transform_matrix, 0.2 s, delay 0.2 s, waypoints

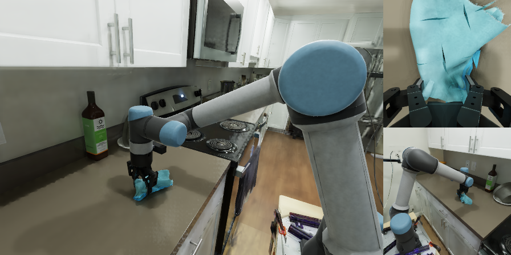R 631 84 26, 0 0 -100, -99 16 0, 55. Camera 253 539 480, 37 -86 -34, -91 -42 7
matrix: -0.162 -0.987 0.001 0.631 -0.987 0.162 -0.002 0.084 0.002 -0.001 -1.000 0.026; gripper: 0.055

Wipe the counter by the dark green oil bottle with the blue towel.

matrix: -0.164 -0.987 0.002 0.631 -0.987 0.163 -0.002 0.051 0.002 -0.003 -1.000 0.028; gripper: 0.048
